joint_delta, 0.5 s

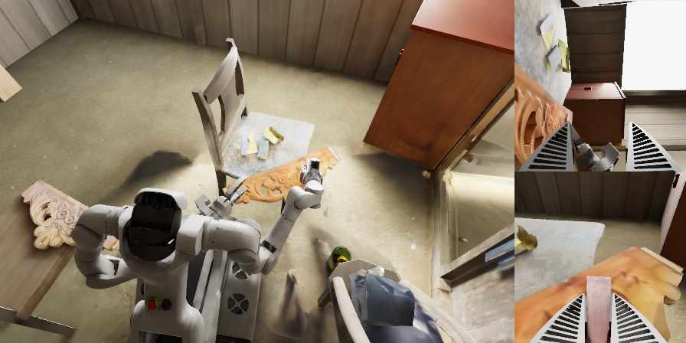R joints -49 -4 31 -127 -34 -65 59, 566 -456 42, 84 -1 -55, -1 -100 1, 30. L joints 68 26 73 -134 -68 -39 19, 341 -165 162, 86 -52 1, -1 0 100, 71. Camera -317 -308 1188, 58 8 -81, 13 -99 0

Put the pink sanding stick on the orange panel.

R498498504495504495504526 L500500500500500500500501
